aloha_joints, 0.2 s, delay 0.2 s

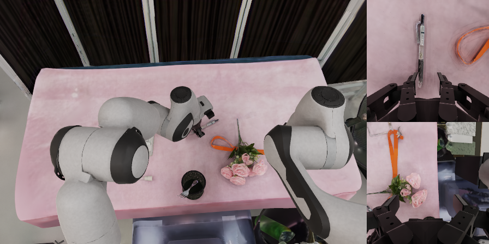R joints 0 -40 -1 -153 0 112 45, 327 -248 293, -3 1 -100, -100 0 3, 85. L joints 8 30 -28 -125 16 160 -16, 545 12 42, 10 -18 -98, -86 -52 1, 31. Camera -13 54 1158, 47 1 -88, 0 -100 -1
[0.136, 0.532, -0.489, -2.181, 0.277, 2.794, -0.285, 0.37, 0.009, -0.692, -0.010, -2.679, 0.001, 1.956, 0.792, 1.00]

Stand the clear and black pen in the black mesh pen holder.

[0.121, 0.564, -0.467, -2.144, 0.283, 2.790, -0.267, 0.37, 0.009, -0.692, -0.010, -2.679, 0.001, 1.956, 0.792, 1.00]
